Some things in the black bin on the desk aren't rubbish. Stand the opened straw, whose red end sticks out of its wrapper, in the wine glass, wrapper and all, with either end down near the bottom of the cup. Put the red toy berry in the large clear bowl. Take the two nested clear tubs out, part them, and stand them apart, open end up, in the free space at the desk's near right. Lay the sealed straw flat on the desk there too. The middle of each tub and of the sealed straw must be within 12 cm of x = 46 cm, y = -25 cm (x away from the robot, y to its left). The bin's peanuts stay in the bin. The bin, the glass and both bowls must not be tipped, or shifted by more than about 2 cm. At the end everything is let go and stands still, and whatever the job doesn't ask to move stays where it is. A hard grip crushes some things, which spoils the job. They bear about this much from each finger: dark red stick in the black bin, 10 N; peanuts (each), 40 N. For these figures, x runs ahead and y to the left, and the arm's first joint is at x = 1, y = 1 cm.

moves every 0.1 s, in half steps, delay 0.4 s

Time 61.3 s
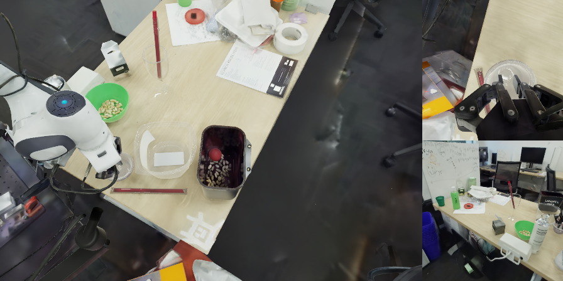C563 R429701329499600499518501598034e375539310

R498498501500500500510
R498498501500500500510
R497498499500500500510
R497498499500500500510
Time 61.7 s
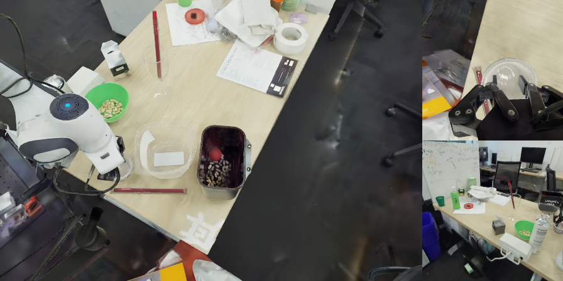C563 R430702329500600500518500598047e375540310

R497498499500500500510
R497498499500500500510
R485486496499500503510
R472472493496500506510
R470446492496500506510
R470420492498500505510
R483400497500500500510
R492390502500500496510
R490414498500500496510
R482442495499500498510
R477468493498500501510
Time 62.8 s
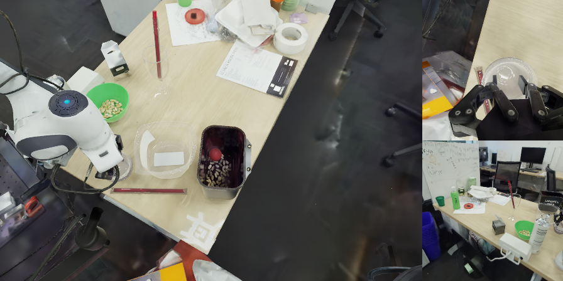C563 R429697329498600500518501598047e371537309

R477484493499500503510
R480488494499500503510
R482488495499500503510
R485486496499500503510
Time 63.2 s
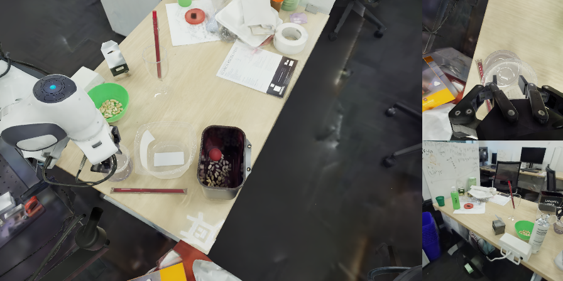C563 R430687329501600500518499598047e364532306

R490486498498500501510
R494490501500500500510
R496496502500500500510
R500500500500500500510
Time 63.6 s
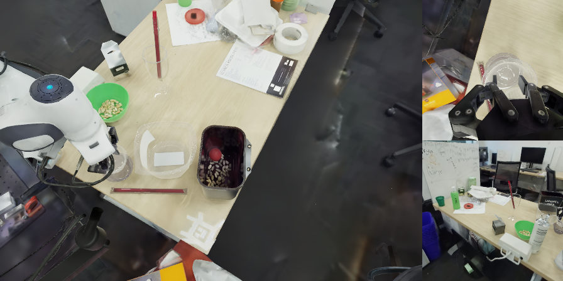C563 R428687329500600500518500598047e362531306

R502504499500500500510
R503504501500500500510
R503504501500500500510
R503504501500500500510
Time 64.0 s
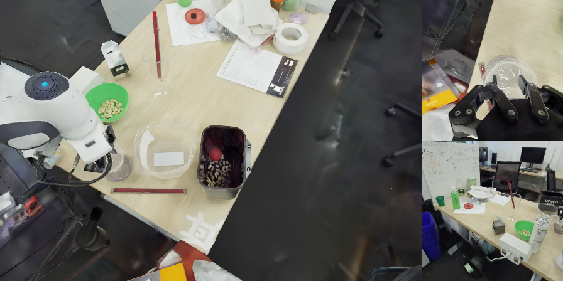C563 R427685329500600500518500598047e360530306

R502504499500500500510
R504504498500500500510
R504504498500500500510
R504504498500500500510
R506504522500504500510
R508504545500508500510
R510504575500514500510
R515506594500518500510
R516508596498518501510
R517512598499520503510
R517518598499520503510
R516518578499518503510
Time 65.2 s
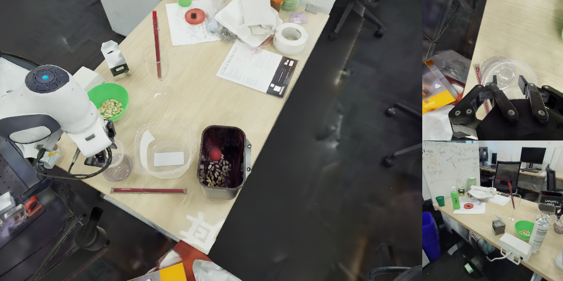C563 R427685336501600500521499598047e360531308

R516528572498516501510
R515538566498516501510
R514546549498514501510
R514552535498510501510
